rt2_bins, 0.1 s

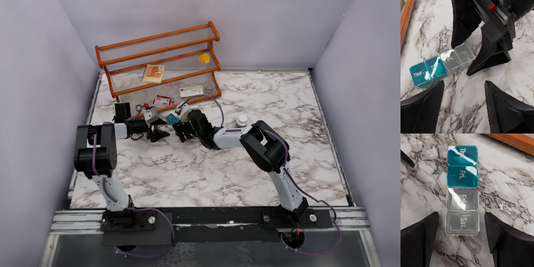R 399 111 19, 62 61 -50, 71 -70 2, 65. L 370 180 68, 26 -93 -26, -96 -27 0, 57. Camera -155 47 962, 49 -2 -87, -1 -100 1

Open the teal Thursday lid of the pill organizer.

0 128 128 128 127 129 128 76 128 128 128 128 128 128 97
